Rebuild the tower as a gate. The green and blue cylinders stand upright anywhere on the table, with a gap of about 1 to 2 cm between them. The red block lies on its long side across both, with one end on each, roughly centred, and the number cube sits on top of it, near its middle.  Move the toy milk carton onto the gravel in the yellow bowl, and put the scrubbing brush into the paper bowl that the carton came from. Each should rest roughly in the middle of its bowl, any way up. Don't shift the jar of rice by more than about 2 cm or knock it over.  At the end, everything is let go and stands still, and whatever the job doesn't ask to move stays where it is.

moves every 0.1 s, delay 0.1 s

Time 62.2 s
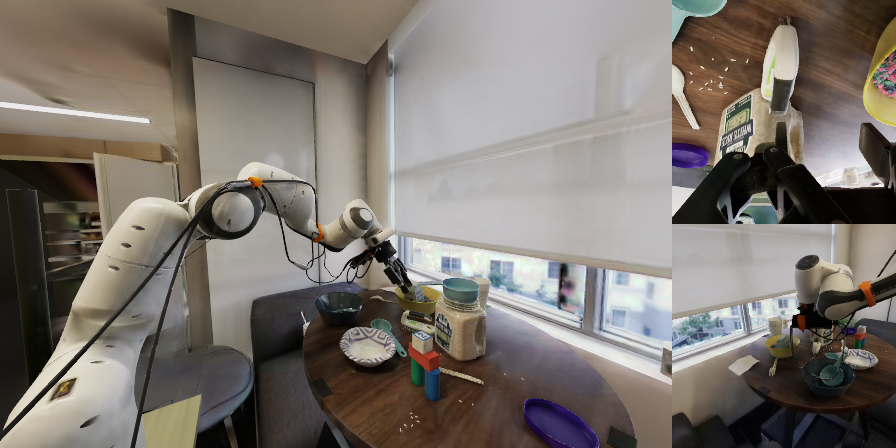C504 R561571423549582472550499586056e441500360

R485509485498509501500
R485510487498509501500
R486511487499508501500
R488510490499506501500
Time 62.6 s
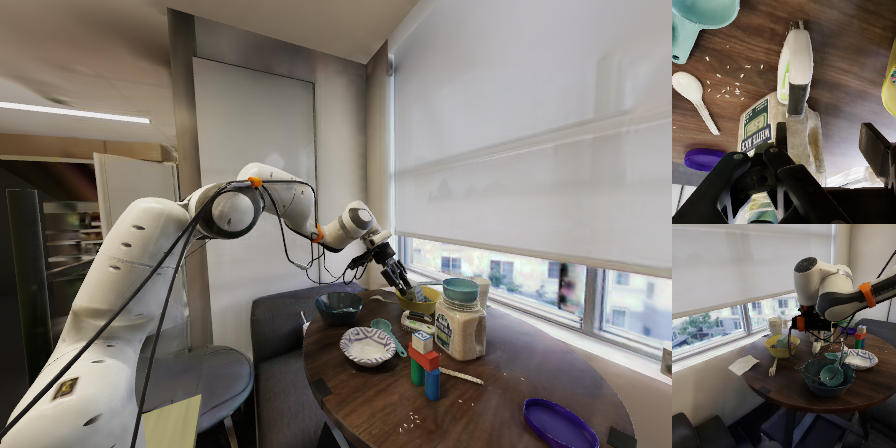C504 R559572420547582467558499581056e440500361

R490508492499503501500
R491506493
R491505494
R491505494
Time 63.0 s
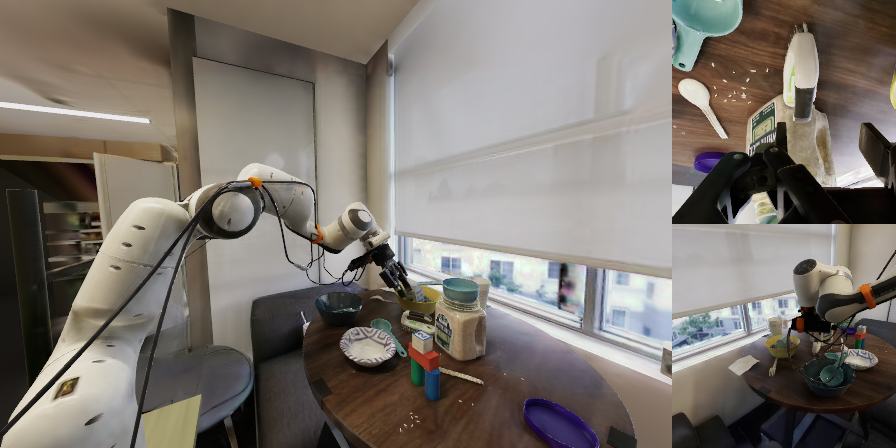C504 R559572419547582467560498580056e440500361

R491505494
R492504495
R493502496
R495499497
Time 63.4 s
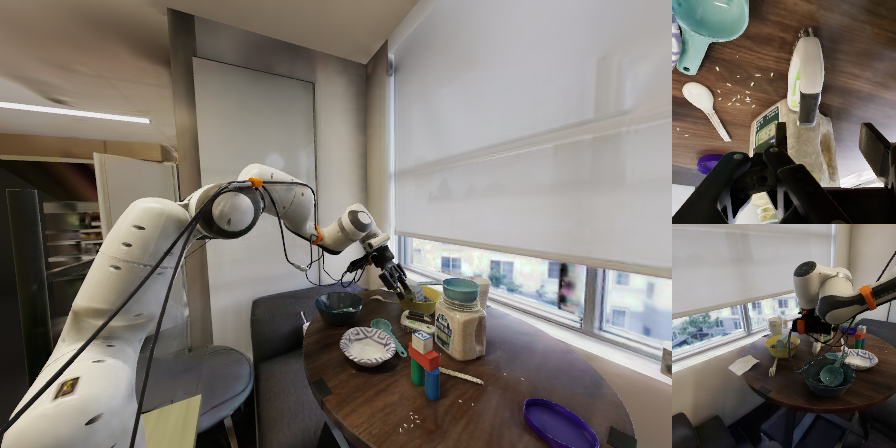C504 R558574419546582465560500580056e440500361

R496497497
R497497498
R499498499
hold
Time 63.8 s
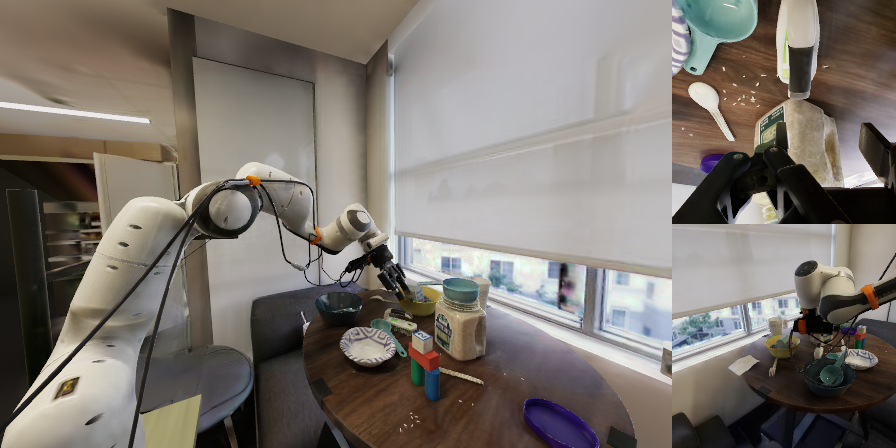C504 R557573418546582465560500580056e439499360

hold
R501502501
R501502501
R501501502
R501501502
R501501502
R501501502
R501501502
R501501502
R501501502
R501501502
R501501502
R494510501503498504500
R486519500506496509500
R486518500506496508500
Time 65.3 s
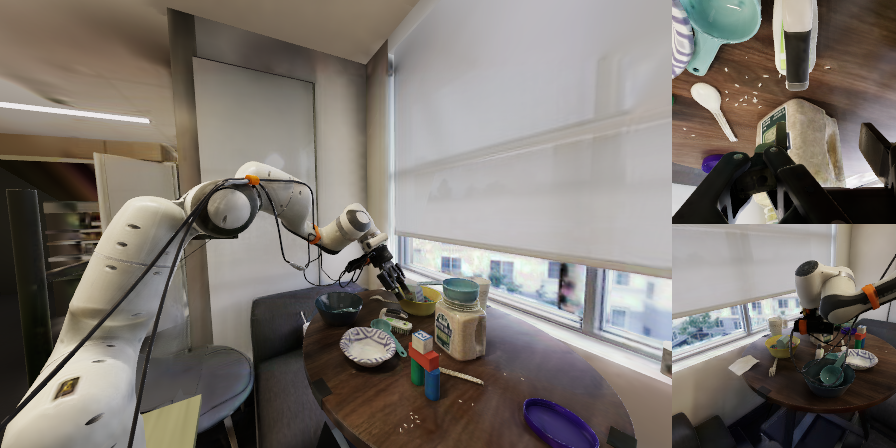C504 R555575418544583466560501580056e439499360

R486521498506495509500
R485519496506494508500
R484518497507494508500
R486511496505495506500
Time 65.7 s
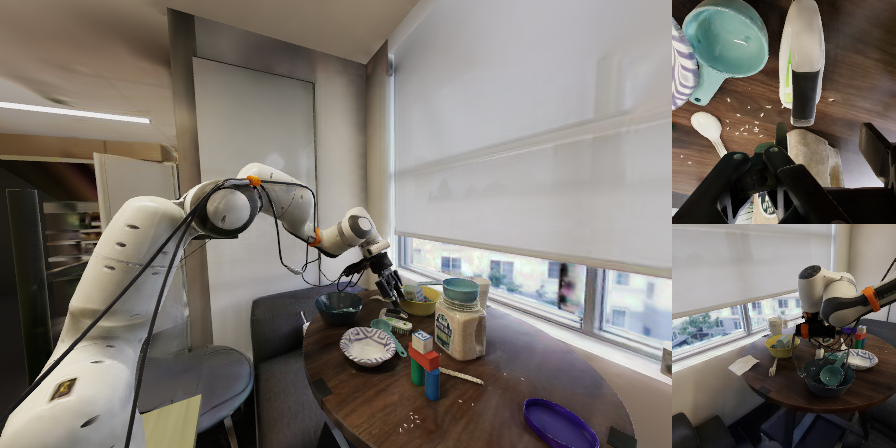C504 R553583418539588472558501582056e439499359

R489509496504496504500
R491508497503497503500
R492508498502497502500
R492508498502498502500
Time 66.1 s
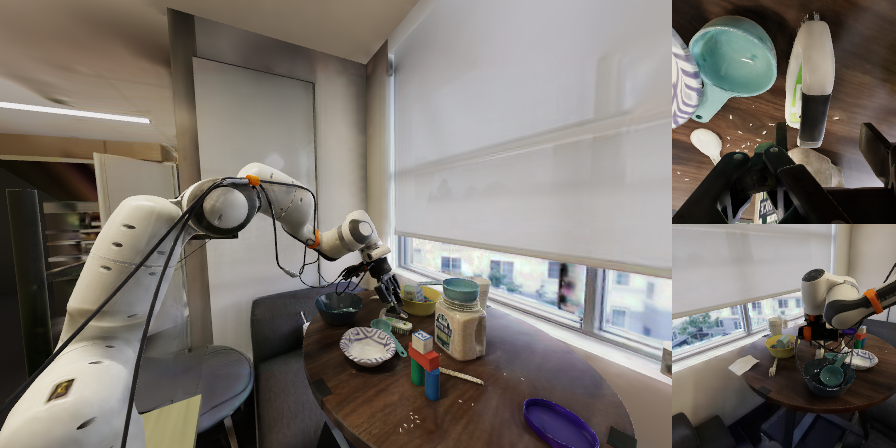C504 R551586418537589473557501582056e439498358

R493508498502498501500
R494508498502498501500
R495508498
R496506498
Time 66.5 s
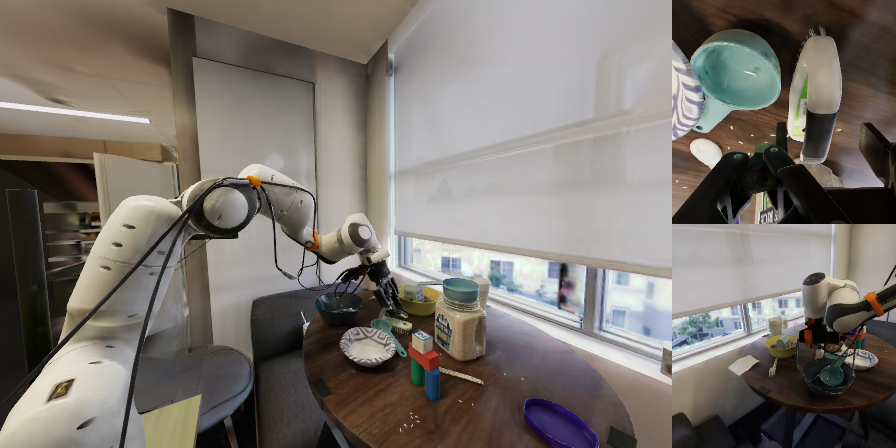C504 R550589418536589474556502583056e439498358

R497503498
R498500498
R499499498
R499499498
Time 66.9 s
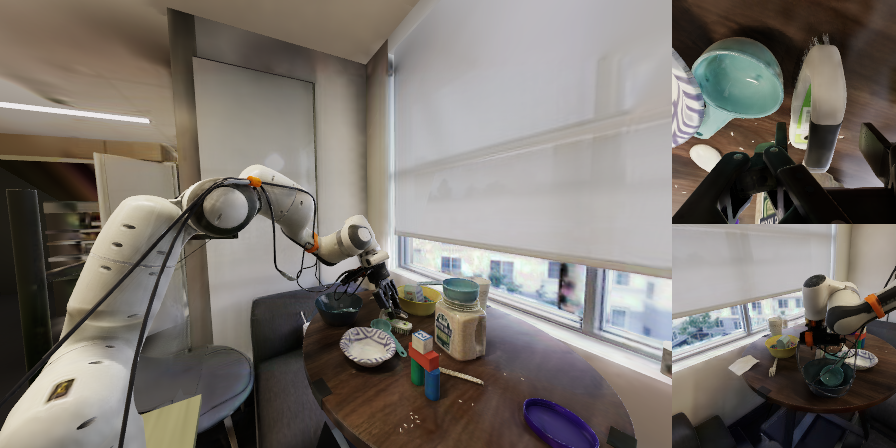C504 R550590418536590474555502583056e439498358

R499499498
R498498498
R497498499
R497498500
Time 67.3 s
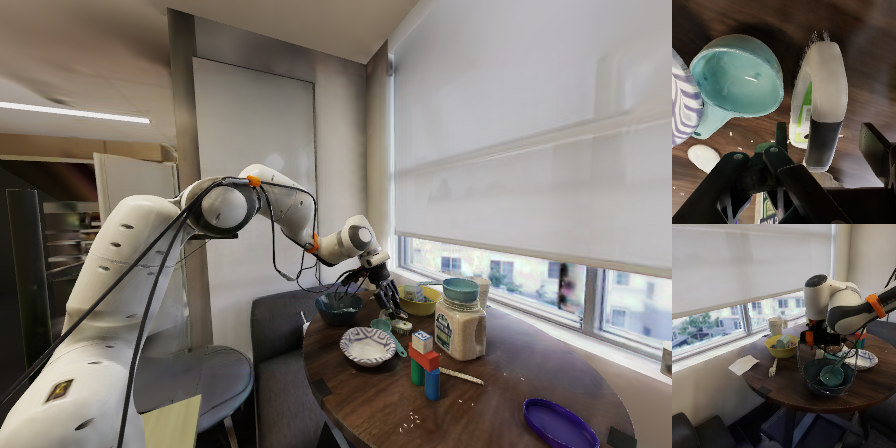C504 R550590418537590475555500583056e439498357

R498499500
hold
hold
hold
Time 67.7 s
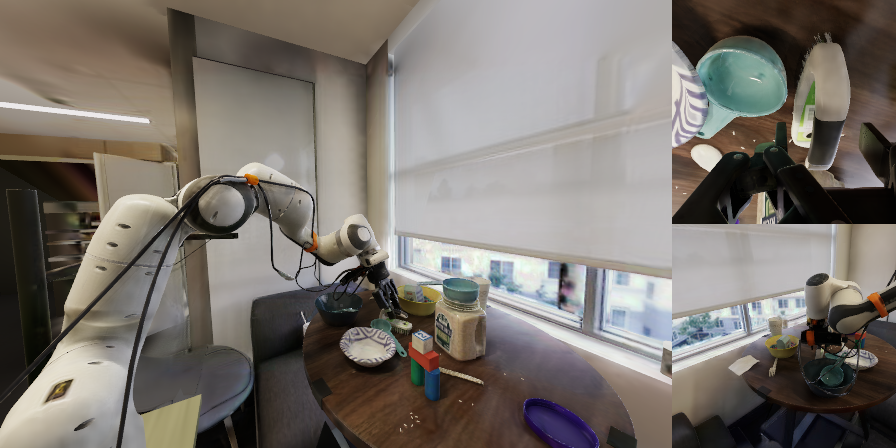C504 R549589418536590476555500583056e439497356

hold
R501501501500500500460
R501501501500500500460
R501501501500500500460
R501501501500500500460
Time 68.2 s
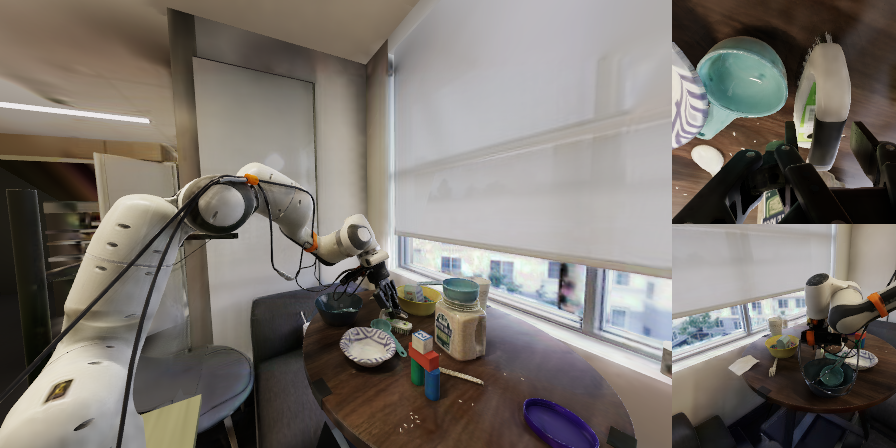C504 R549589418536590476555500583035e439497356

R501501501500500500466
R501501501500500500475
R501501500500500500483
R501501500500500500486
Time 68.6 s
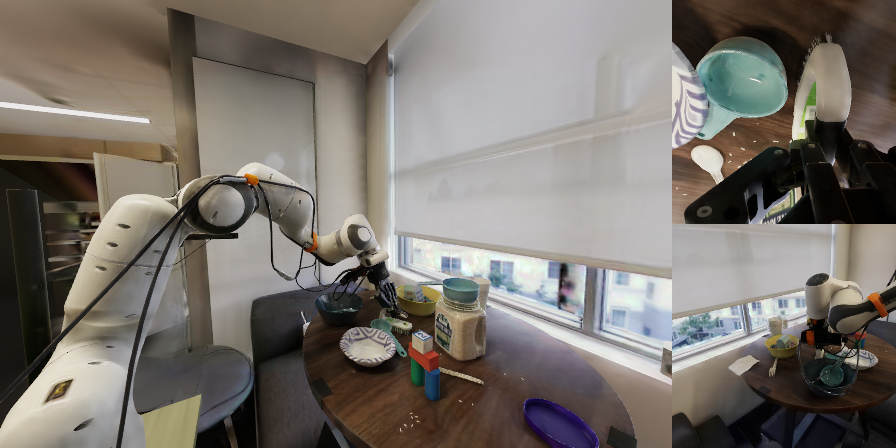C504 R549589418536590476555500583015e438497356

R501501500500500500486
R501501500500500500486
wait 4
R501489500
R500477500
R498458497500498500490
R496441492499497500490
R488446481499490500490
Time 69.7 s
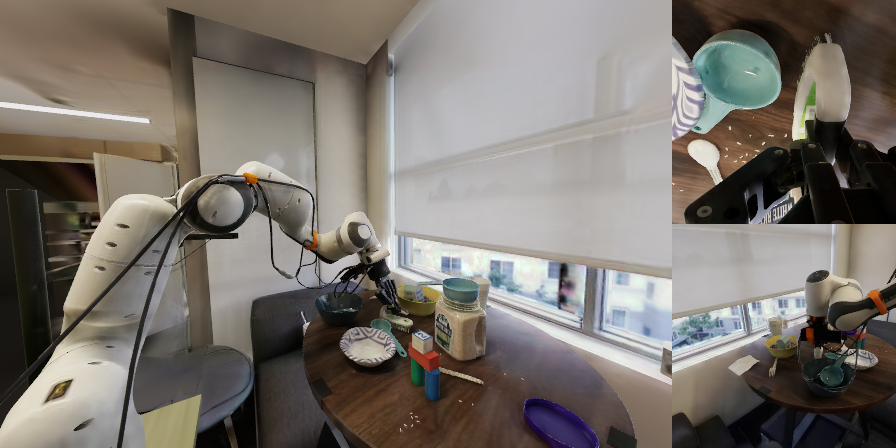C504 R550584418537590478554499584015e437496355

R482459472499483501490
R476477464498478501490
R472490459499476501490
R469496458499475500490
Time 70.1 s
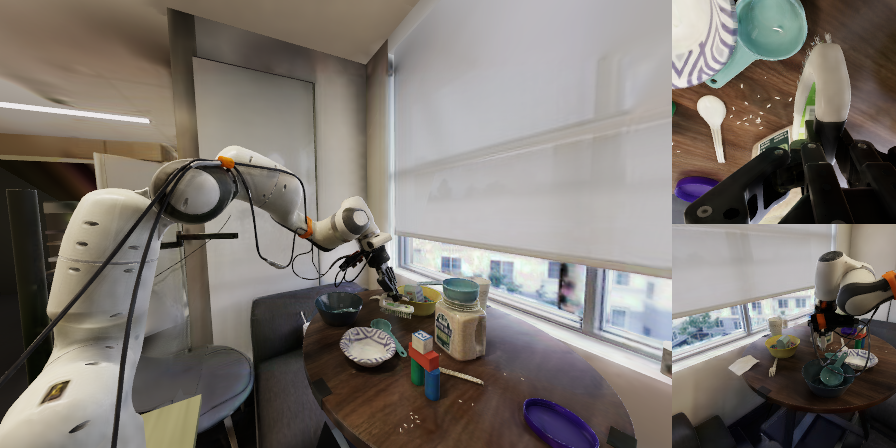C504 R548574412540590484537500593015e430491348

R466496458499474500490
R465495458499474499490
R464495459500473499490
R462496462500473499490
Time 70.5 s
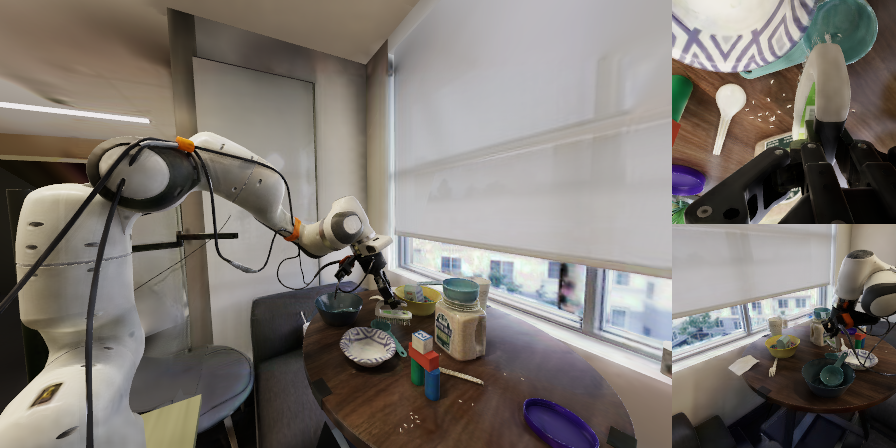C504 R542575401543590495512500599015e419486339

R461498465500473499490
R460500472499475499490
R462501478499478499490
R465501484500481499490
